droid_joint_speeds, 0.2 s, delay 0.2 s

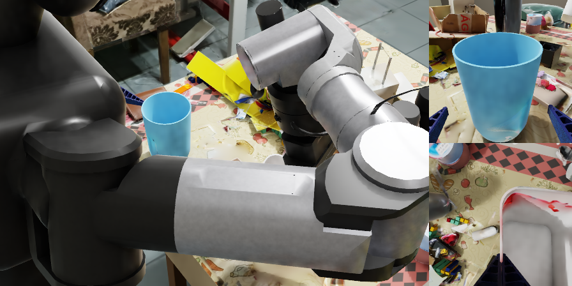R joints -85 -67 65 -121 -77 94 57, 373 -207 213, 25 -22 -94, -94 -31 -18, 3. L joints 25 63 -25 -105 9 -39 68, 269 217 104, 70 -70 -14, -71 -71 0, 103. Camera -103 -550 875, 42 56 -71, 80 -60 0

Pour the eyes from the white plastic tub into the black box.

[-0.26, 0.60, 0.66, 0.68, -0.02, 0.17, 0.22, 1.00, 0.00, 0.00, 0.00, 0.00, 0.00, 0.00, 0.00, 0.00]
